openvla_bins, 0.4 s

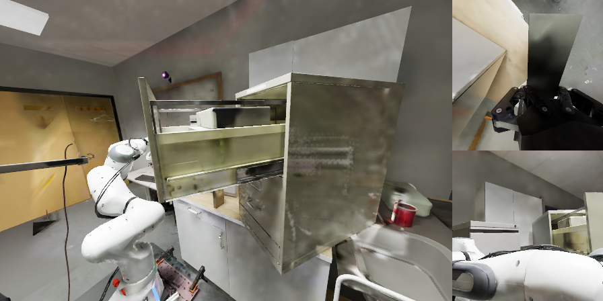R -422 133 1268, 2 88 48, -99 9 -11, 55. Camera 651, -5 -97 -23

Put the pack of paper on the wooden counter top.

130 134 135 128 127 128 43
